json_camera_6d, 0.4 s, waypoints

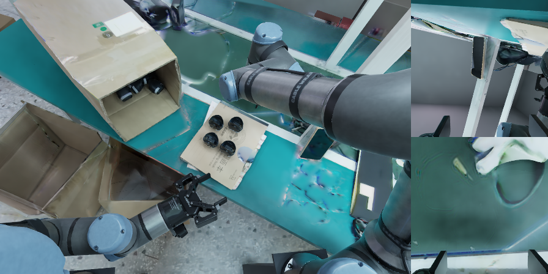R 160 -137 910, -4 47 88, 85 48 -22, 88. L 36 139 656, 87 -42 25, -48 -63 61, 87. Camera 768, 4 -47 -88
{"right": {"position": [0.160, -0.137, 0.910], "rotation": [0.526, -0.739, 0.422, 0.850, 0.479, -0.220], "gripper": 0.088}, "left": {"position": [0.036, 0.139, 0.656], "rotation": [0.101, 0.651, 0.752, -0.483, -0.629, 0.609], "gripper": 0.087}}

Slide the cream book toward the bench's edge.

{"right": {"position": [0.152, -0.118, 0.924], "rotation": [0.525, -0.738, 0.423, 0.850, 0.478, -0.221], "gripper": 0.088}, "left": {"position": [0.039, 0.152, 0.687], "rotation": [0.281, 0.766, 0.578, -0.590, -0.336, 0.734], "gripper": 0.087}}
